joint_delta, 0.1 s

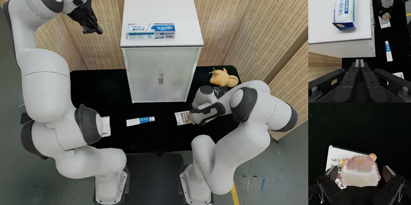R joints 108 -19 -123 -155 -49 159 51, 378 -278 41, -1 1 -100, -91 -41 0, 85. L joints 5 -12 7 -87 -26 84 53, 493 245 655, 23 -42 -88, -97 -3 -24, 1. Camera -194 2 1182, 52 0 -86, 1 -100 1

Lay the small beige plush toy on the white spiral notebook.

R500500500500500500500496 L500500500500500500500499
